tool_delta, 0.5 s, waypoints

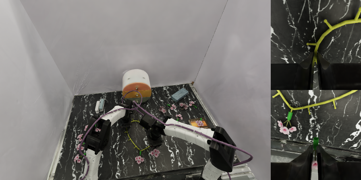R 85 786 292, -10 99 10, 96 7 27, 9. L -87 878 455, -1 99 14, 100 -1 9, 5. Camera 892, -2 72 70, 100 3 0

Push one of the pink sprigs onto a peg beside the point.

R482490569510497480491 L500500500500500500495
